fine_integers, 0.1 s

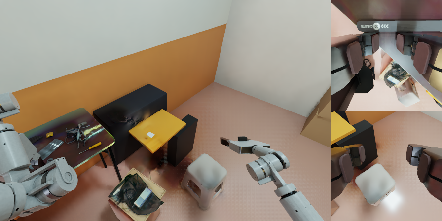R 734 -429 -26, 76 -1 -65, 0 -100 1, 101. L 432 613 12, 0 0 -100, 100 -3 0, 48. Base. Camera 57 1 779, 77 0 -64, 0 -100 0
73375,-42899,-2569,28437,75,13164,10100,43166,61280,1158,22463,21907,0,4823,0,0,0

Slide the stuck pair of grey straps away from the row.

73375,-42878,-2571,28434,76,13159,10100,43041,62069,1174,23142,21133,21,4315,-23,-16,0
